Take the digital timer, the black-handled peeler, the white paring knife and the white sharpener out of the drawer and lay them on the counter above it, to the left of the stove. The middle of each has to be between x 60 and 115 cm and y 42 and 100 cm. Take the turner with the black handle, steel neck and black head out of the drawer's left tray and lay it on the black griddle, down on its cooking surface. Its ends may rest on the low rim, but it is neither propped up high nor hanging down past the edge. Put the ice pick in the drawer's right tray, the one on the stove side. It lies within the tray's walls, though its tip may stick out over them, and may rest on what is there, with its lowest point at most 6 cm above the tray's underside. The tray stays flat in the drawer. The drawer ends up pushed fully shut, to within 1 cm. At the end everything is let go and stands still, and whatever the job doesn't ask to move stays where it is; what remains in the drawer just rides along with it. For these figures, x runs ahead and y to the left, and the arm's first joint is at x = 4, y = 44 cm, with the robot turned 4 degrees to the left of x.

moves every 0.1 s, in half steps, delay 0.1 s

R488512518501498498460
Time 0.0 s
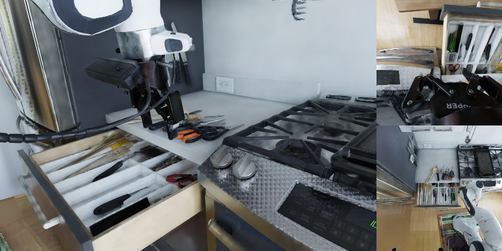C520 R482553381505599514432494573087e388444308

R476522535501496498460
R463536555502496496460
R453544570502496496464
R453544570504496497473
R452546572505498496483
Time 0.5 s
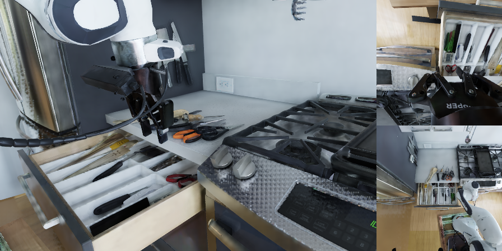C520 R477558387506599513429495571051e389444310

R455546571505498496492
R454548573505498496500
R464538558
R465544556504498497500
R467550557505498496500
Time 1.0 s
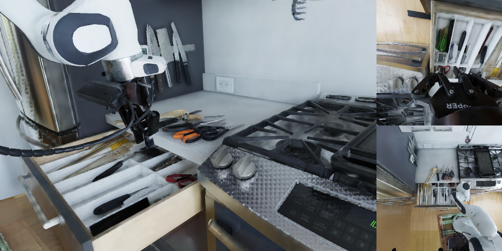C520 R469565400508599515427496568038e394442315

R461558563505496496500
R466548550
R467556548504498497500
R472562548504498497500
R470572552504498497500
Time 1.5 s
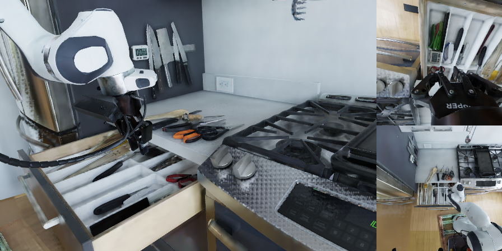C520 R463574409510598516424497565038e400441324

R470584547
R472592544
R479584539
R486582534
R493574530
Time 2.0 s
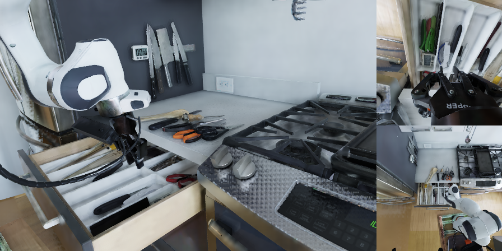C520 R457589415511598517423497564038e409442339

R499568527
R502558522
R507542517
R510532515
R509526514
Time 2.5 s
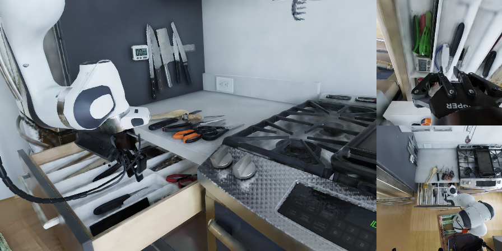C520 R455600417510598517423497564038e418446351

R507522513
R505522512
R503520511
R505520512
R506520510
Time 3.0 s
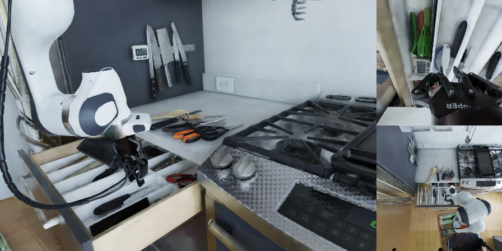C520 R455604418510598517424497564038e420448355

R506516510
R507510508
R507504508
R507500508
R507498508
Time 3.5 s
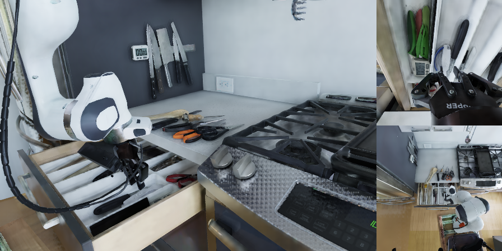C520 R455607418510598517424497564038e422450358

R505498507
R503498506
R503500504
hold
hold
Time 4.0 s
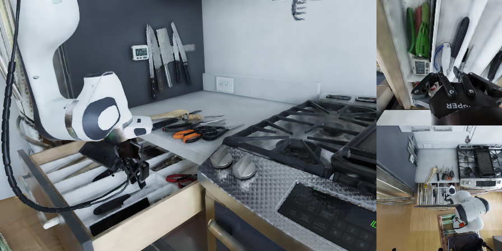C520 R456606419511598518424497565038e422450359

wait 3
R500510500
R502522501500502500500
R504530502
R504536502
R503536504
R504532505
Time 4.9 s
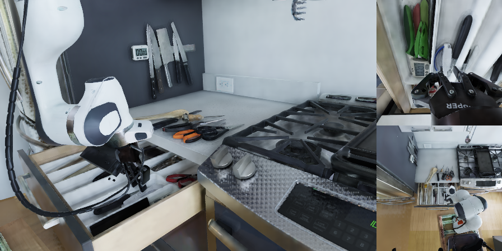C520 R456610419511598518424497565038e423452362

R503526504
R503522504
R504520502
R504520502
R504516502
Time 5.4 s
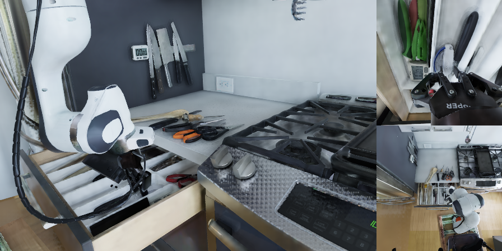C520 R456614420511598518424497565038e425455367

R502510501
R502506501
hold
hold
R500500500500502500461
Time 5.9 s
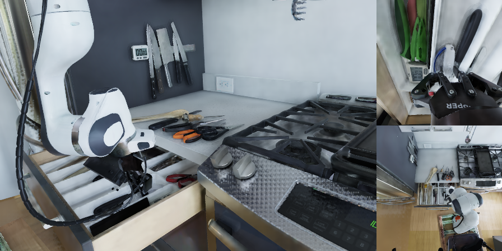C520 R456616420511598518424497565038e426457369

R500500500500502500461
R500500500500502500464
R501500498500500500472
R501500498500500500472
R501500498500500500472
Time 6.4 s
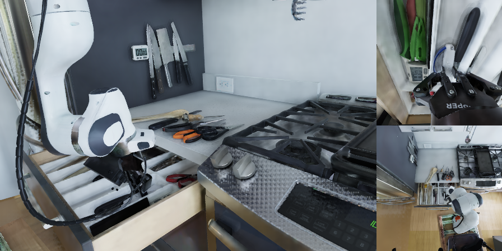C520 R457616420511598518425497565027e426457369

hold
hold
hold
hold
hold
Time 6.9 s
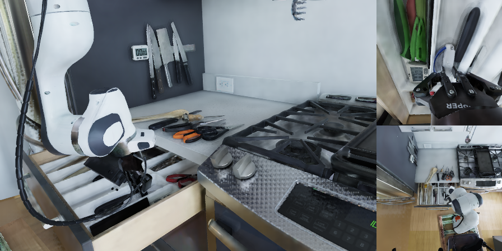C520 R457616420511598518425497566027e426457369

hold
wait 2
R496480498
R494462494
R492440493
R490422490
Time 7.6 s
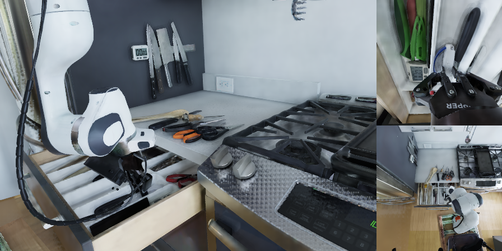C520 R457615420511598518424497565027e425456367

R489394487
R489372483
R491344479
R493326476
R492362473
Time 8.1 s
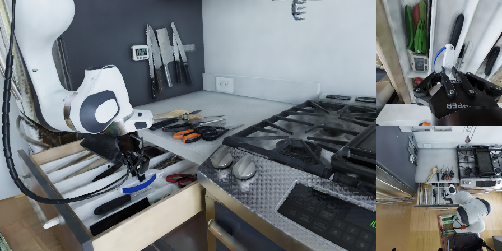C520 R456600422510598518425496566027e419448353

R498358478
R507358483
R535356503
R559354525501502498490
R577384539502504496490
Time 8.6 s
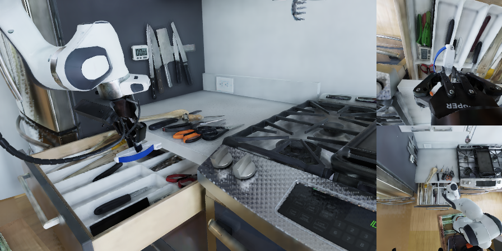C520 R458575423511598518424496565027e405441333

R584418546
R586450547499504497490
R567474536
R571488541496504500490
R578496545
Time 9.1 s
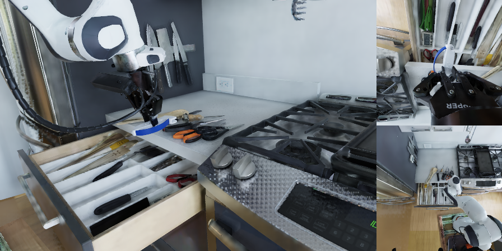C520 R470561431513597522426495567027e405441332

R590496553496504498490
R579498543
R581498544
R583498547
R591496554496502498490
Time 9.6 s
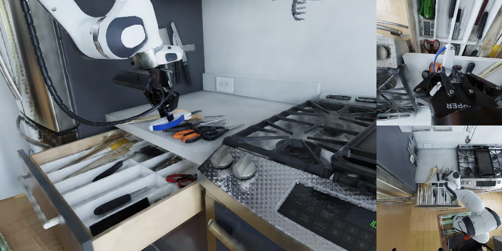C520 R482562439514596522427495568027e413443341

R579496543
R581496544496502498490
R583496547496504498490
R590494553
R576494544
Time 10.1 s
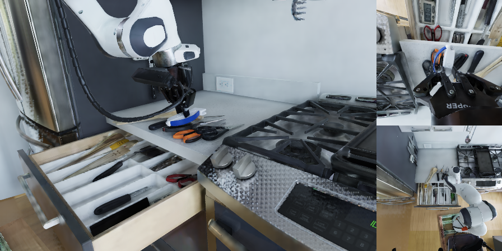C520 R494562448515596523428495569027e420447350

R580496546495502497490
R583496547495502497490
R591494554497502496490
R579494543
R583496545495504497490
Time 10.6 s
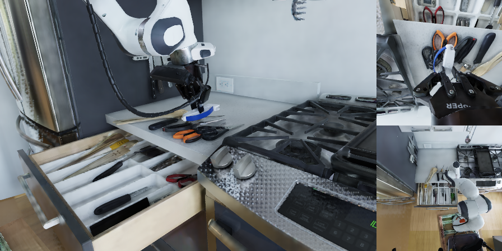C520 R506562458516596524429495570027e428452358

R584496546495504497490
R592494552497504496490
R579494543
R583496545
R586494547495504497490
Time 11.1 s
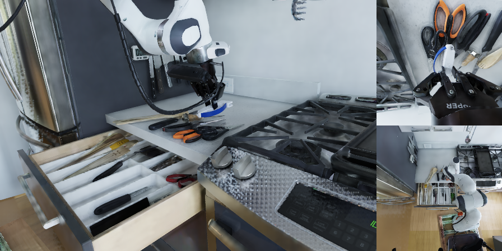C520 R518562466518595525430495571027e435459366

R594492553495504497490
R581492544
R584494546497504496490
R587494549
R596494554497504496490
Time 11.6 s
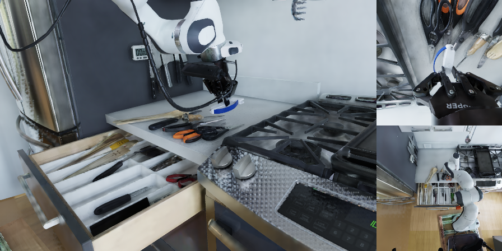C520 R530562475519595525431495572027e442468372

R583494545
R584504546497504496490
R587512549498504495490
R583514547498504495490
R576528541497504496490
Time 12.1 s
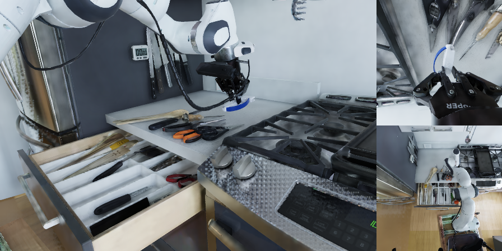C520 R542563483520595526432495573027e450482379

R564536533497504496490
R553532524497504496490
R542528516497504496490
R534522509
R525514504
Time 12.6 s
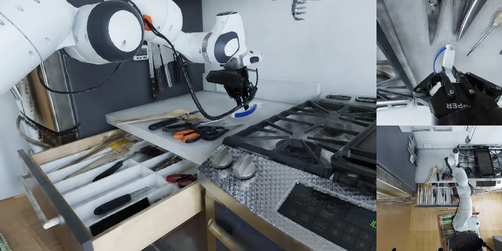C520 R550572489520595526432494573027e455499384

R521510500
R518506496
R516504495
R515502492
R514504491495504497490
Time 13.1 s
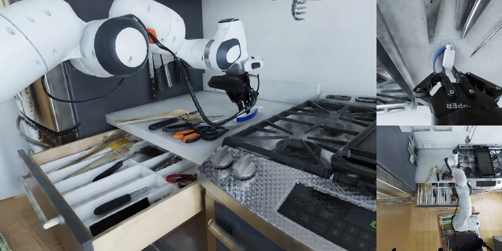C520 R551576490520594526432494573027e457505385

R512506491495504497490
R511508488495504497490
R511508488495504497490
R511506488495504497490
R511506488495504497516
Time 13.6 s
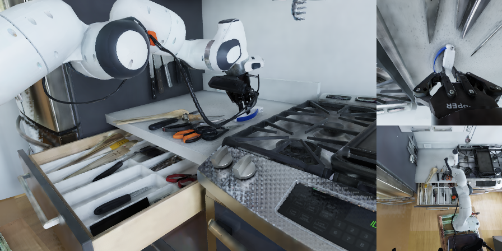C520 R552576491520594526432494573027e457506385

R511506488495504497516
R511506488495504497516
R510502490496504498510
R507496495
R504490497
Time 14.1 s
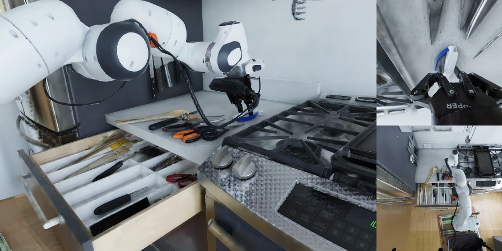C520 R553578489521595525432496573043e457507385

R501490498
R499494497
hold
hold
hold
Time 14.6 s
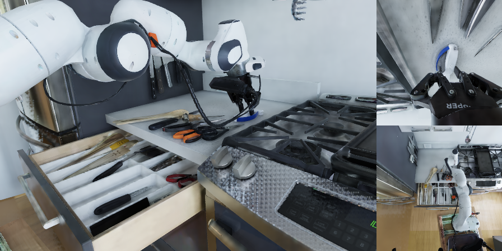C520 R553577489522594524433496574043e457507385

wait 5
R498476499
R498450499
R487414491500498500484
R476384485499498502484
R451402464497498505487
R427434447495498509500
R406468433493498512500
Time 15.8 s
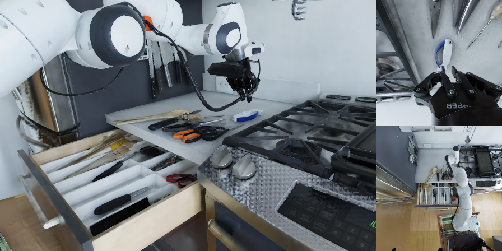C520 R552562488522594525433496574027e455498384

R416488441494498511500
R413498439497500510500
R408500439500500509500
R401502435501500510500
R411498445502498508500
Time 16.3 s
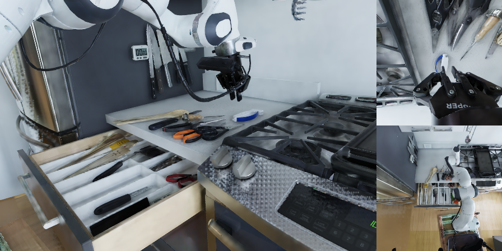C520 R540560479517596520433496574027e449480378

R408496443502498508500
R405494444504500509500
R398494440503500511500
R412492452504500509500
R412490452505500507500
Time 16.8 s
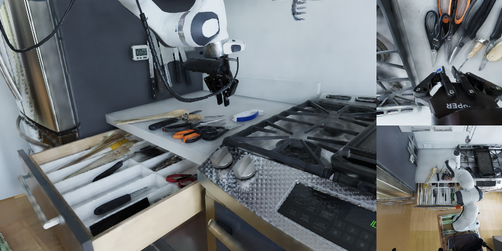C520 R527561469512598517433495574027e442467371

R410492451505500507500
R403494448505500507500
R418492458505500507500
R416490457505500507500
R414490453507500508500
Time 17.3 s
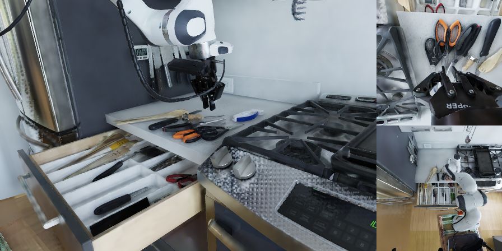C520 R514561460507599515433494574027e435458364

R409492450507500508500
R422490460506500506500
R421490457506498506500
R417490455506498506500
R410490451506498506500
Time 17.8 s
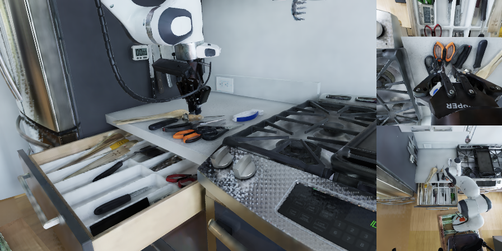C520 R501561451502599513434491575027e428451357

R425490462507498504500
R423488461507498504500
R420488459507498504500
R414490453508498507500
R427490463507498504500
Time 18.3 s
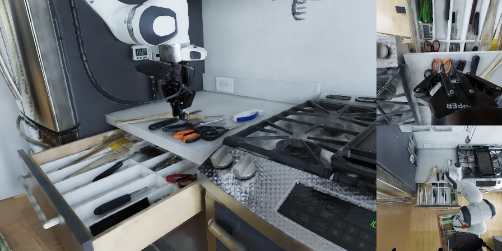C520 R488562441497599512434490575027e421447350

R425488462507498504500
R423488458507498504500
R416490454506498506500
R429488464506498506500
R426488460506498506500
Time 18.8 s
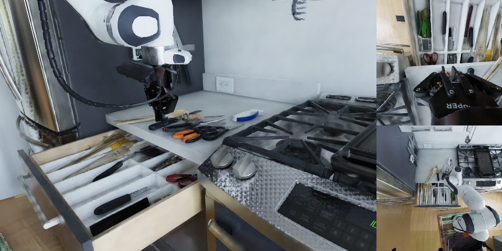C520 R475562433493599510435488575027e414443342

R423488458506498506500
R413490451505496507500
R426490460505496507500
R424496459505496507500
R424504459505496507500
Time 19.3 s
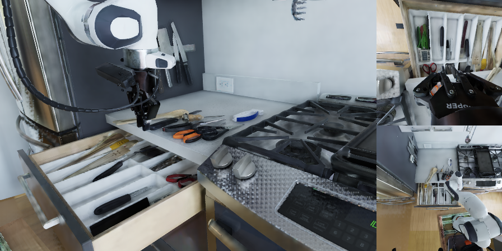C520 R463563424489599509436486575027e407441334

R418514453504496509500
R433510464503496506500
R437524468504496505500
R443536471504496505500
R445544475507498504500
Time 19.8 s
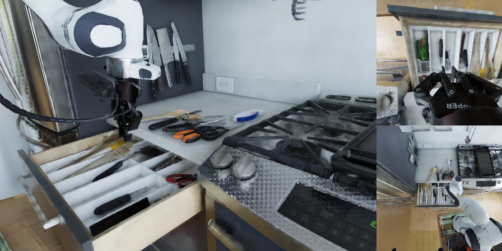C520 R451567415483598507436484575027e402441328

R457560483508498502500
R465572488510498499500
R475572496508498498500
R485582503506498497500
R494590511506498497500
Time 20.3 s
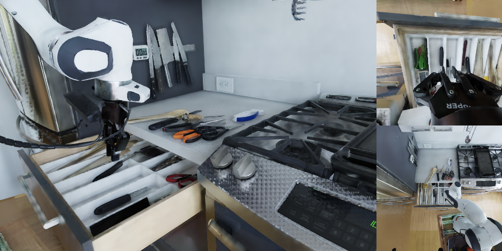C520 R443579409481598507437482575027e403441329

R501588514506498497500
R505590516505498498500
R507584517505498498500
R508576518505498498500
R510564519505496496500
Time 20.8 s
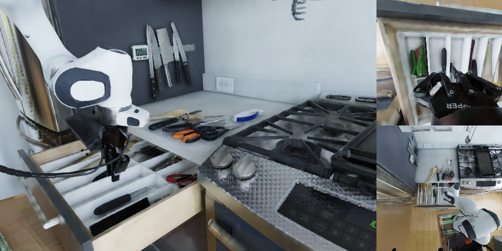C520 R441594408481598508437481575027e409442340

R511544522505496496500
R511536526505498496500
R510530528506498497500
R511528526506498497500
R512526525506498497500
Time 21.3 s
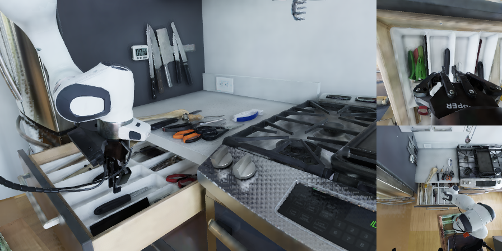C520 R441602408481598508437482575027e414445349

R512526525505498496500
R512526525505498496500
R510526524505498496500
R510520524506498497500
R511514522506498497500
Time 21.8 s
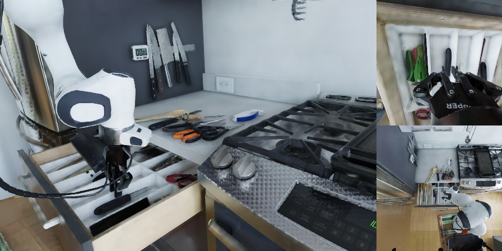C520 R441606408481598508436482575027e416446353

R511508522505498496500
R512506520505498496500
R512504520505500496500
R512504520505500496500
R509504516
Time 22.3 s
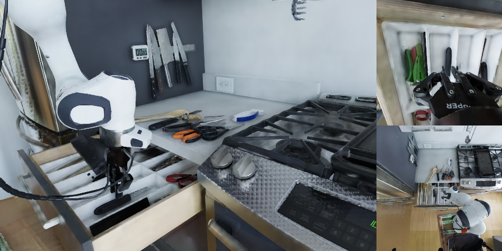C520 R441607409481598508436481575027e417447354

R508504511
R504502505
hold
hold
hold
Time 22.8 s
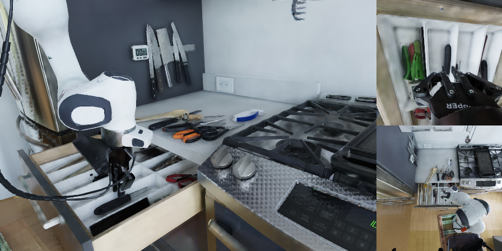C520 R442608411482598510436481574027e418448356

hold
hold
hold
hold
R499508502
R500518504
